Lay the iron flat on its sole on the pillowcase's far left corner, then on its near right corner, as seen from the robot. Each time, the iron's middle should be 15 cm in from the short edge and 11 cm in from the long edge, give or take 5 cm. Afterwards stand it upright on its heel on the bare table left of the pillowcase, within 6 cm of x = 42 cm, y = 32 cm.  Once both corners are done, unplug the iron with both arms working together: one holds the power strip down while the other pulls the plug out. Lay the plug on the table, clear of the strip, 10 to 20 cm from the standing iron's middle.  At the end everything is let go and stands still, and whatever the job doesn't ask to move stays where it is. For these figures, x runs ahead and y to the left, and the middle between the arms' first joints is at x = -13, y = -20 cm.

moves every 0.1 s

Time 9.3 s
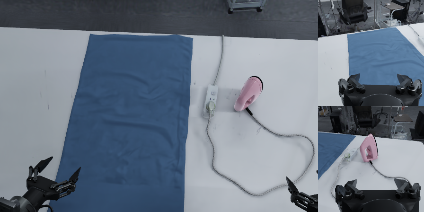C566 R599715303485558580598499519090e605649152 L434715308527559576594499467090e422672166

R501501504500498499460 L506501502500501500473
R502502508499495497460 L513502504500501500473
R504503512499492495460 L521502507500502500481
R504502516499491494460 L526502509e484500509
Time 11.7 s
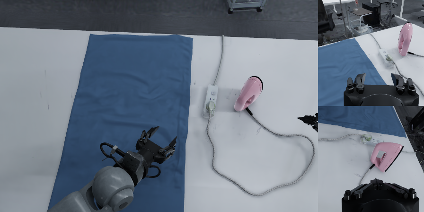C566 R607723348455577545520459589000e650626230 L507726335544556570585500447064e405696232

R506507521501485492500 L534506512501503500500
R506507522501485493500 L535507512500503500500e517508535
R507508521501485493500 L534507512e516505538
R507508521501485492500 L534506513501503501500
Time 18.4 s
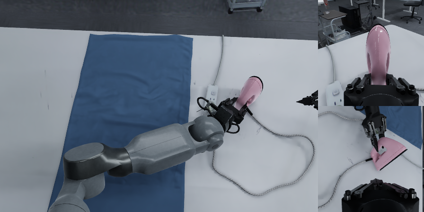C566 R611727363453583532480455587000e644621257 L573751373554555564576502435033e454688294

L500483499
L500471495
L501459493502502499490
R487505504500497498500 L499461483503505499490
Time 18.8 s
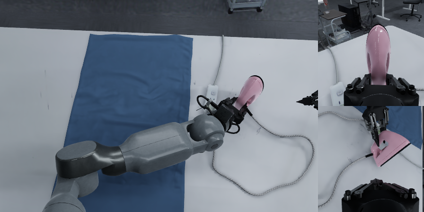C566 R611728363454583532480455587000e644621258 L571744370554556563575503434033e449687295

R473510508500494497500 L495468476503506500490
R462512510500492497500 L492480469504507501490
R462512510501492497500 L492485466504508501490
R463512509501492496500 L490489464504508502490
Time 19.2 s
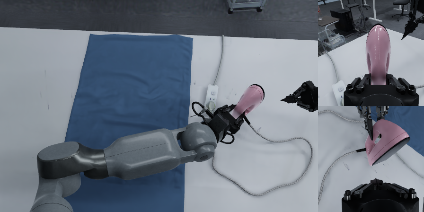C566 R599732366455585528470456584000e640620266 L566738358557555560568508427033e438685294

R463513509500493496500 L489490465505508503490e475490502
R462512510500492497500 L487489467506509504490e474486504
R462512509501492497500e486506523 L485487470507510504490
R464512510501492496500e486507523 L480486475510510505490
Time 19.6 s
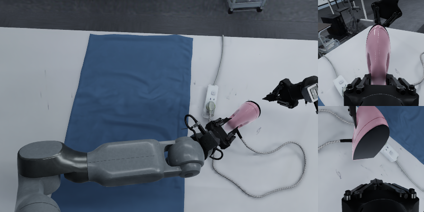C566 R585737370457587525459457580000e635621275 L559737346560555557558519421033e428680294

R462513509500492497500 L478488475511511507490
R462513510500492497500 L475488479512511509490
R464513511501493497500 L473487485513511509490e475469509
R464512511501493497500 L472487492514510510490e477466510
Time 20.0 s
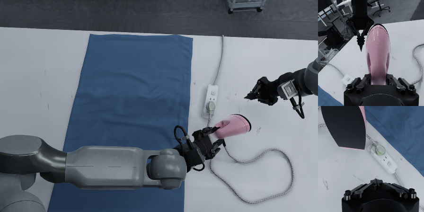C566 R571742373459589521450458576000e628623284 L547735339561555557541539418033e417671296

R464512510501492497500 L471487497515509511490
R464512511501492496500 L472488501515509511490
R464512511501492496500 L472489503514509511490
R464514510501493497500 L471489506514508511490
